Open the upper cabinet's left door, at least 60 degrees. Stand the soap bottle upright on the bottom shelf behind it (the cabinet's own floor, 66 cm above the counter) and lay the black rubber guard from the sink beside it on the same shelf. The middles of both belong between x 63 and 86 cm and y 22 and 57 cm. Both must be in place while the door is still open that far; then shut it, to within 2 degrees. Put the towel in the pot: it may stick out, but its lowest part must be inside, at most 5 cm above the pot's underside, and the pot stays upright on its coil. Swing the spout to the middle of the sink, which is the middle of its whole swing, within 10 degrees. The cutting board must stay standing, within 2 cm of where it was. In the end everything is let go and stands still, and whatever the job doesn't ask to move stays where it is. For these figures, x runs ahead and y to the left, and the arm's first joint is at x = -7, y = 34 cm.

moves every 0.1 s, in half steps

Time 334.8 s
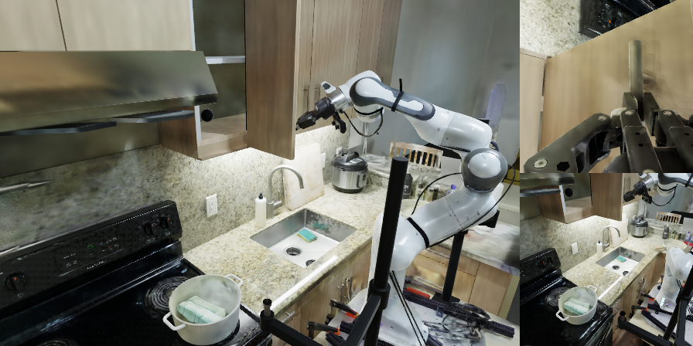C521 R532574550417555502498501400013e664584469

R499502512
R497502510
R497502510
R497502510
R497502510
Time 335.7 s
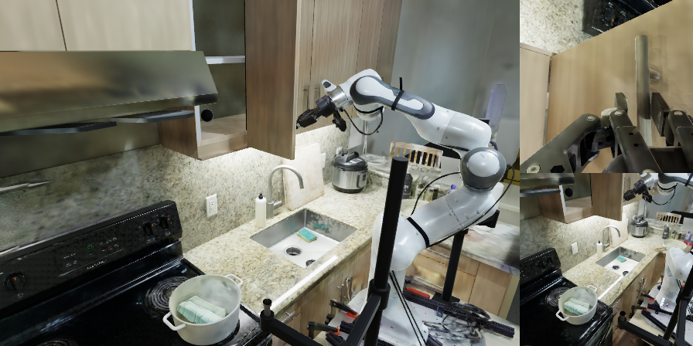C521 R533573552417555503497502400027e664584470

R494514499
R495514494
R500510496
R502508496
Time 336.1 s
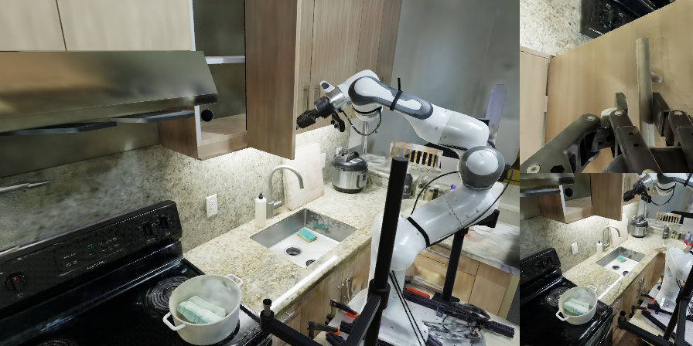C521 R532574552417556502498501400027e664584471

R504504496
R504504496
R504504496
R533484492
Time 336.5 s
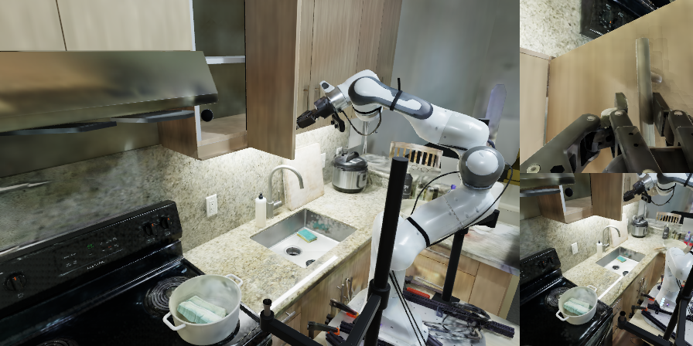C521 R532574552417556502497500400027e664584471

R563462489502500500500
R592450496502502500500
R611442502502506500500
R584486545500522498500
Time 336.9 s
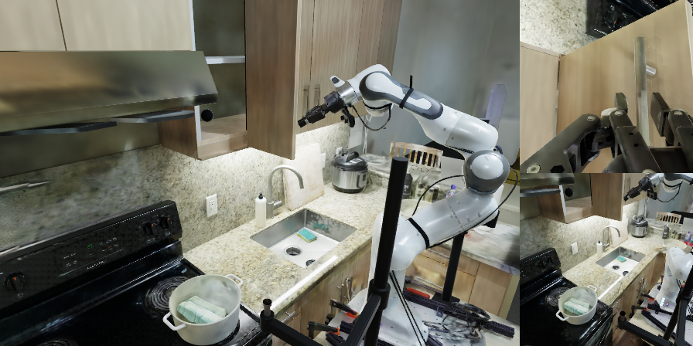C521 R542569553417555505494501400027e666586468

R550532587495536494500
R515576619493548493500
R490598640493554491500
R479608649493560489500
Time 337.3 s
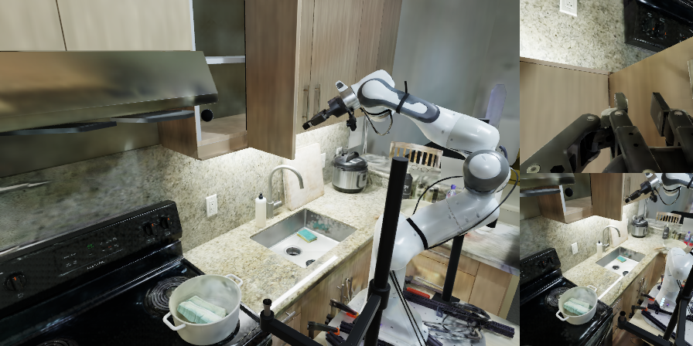C521 R547577569421558522472498404027e663584464

R479610653493562489500
R483608657495564489500
R488608658495564489500
R489606656495566489500
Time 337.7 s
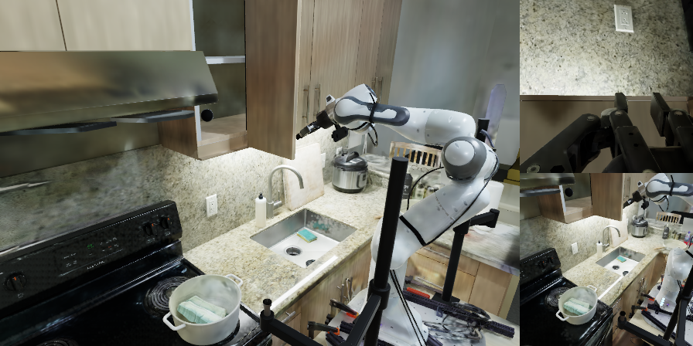C521 R544591588431561539447496415027e652576465

R491606656493566489500
R492606658492566487500
R492606662492566487500
R496604665494562487500
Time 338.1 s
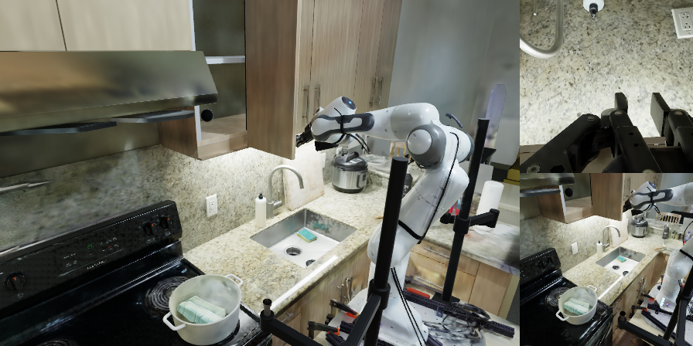C521 R543609611453567557421496439027e629566472

R499604667495560489500
R509608666495552491507
R516612663493546491507
R534616655493536491511
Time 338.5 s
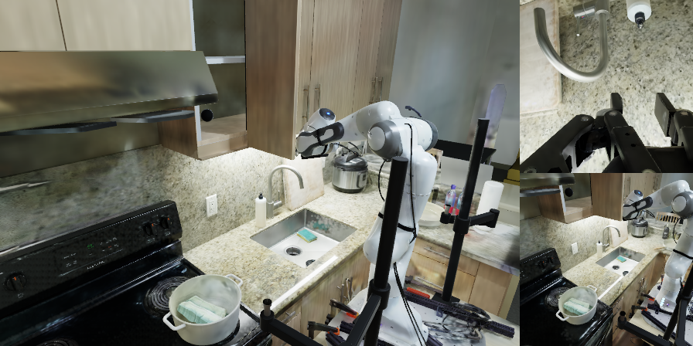C521 R544627631472572564408498461035e608564486

R545616650493528491506
R560618636493514493513
R570622625493504495509
R587622607493490495517
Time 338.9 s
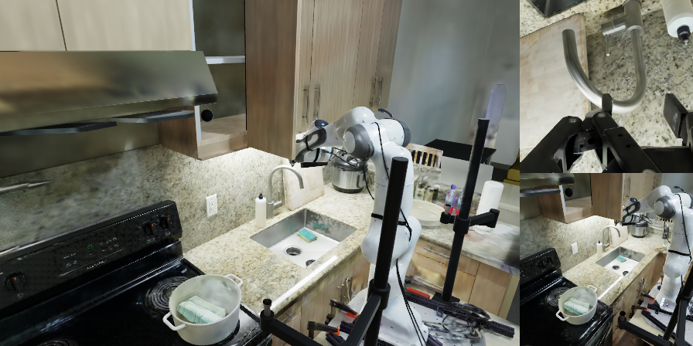C521 R551644646479576562405499469049e596568499

R595622594493480495511
R602622585493474495519
R603620579493470495511
R574614582492472497516
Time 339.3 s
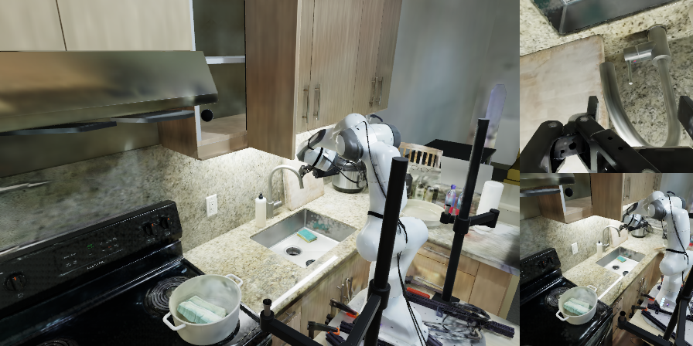C521 R569666657477580555409502459071e595576515

R544606590494474501506
R495588599496480502506
R462576607498486504500
R442556607501490506500
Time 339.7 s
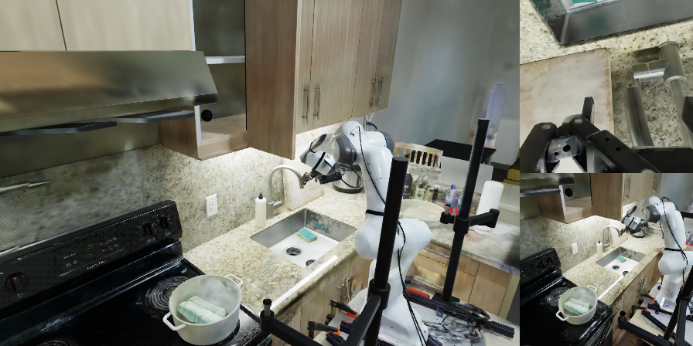C521 R571680668474582551412502452077e595586528

R437542604503494506500
R444524597500496504500
R450512592
R470502570
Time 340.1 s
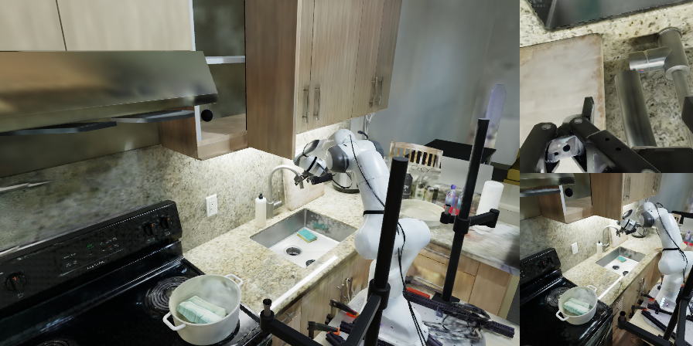C521 R562684678472581551413501450077e591596536

R487500550
R501502530
R506502519
R508500513
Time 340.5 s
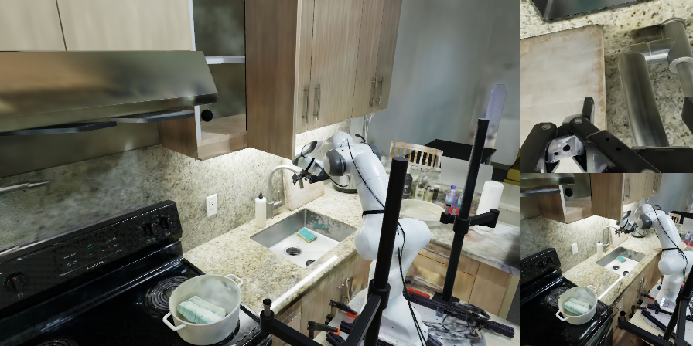C521 R560684683472581551413501450077e590600539

R507500509
R505502506
hold
hold
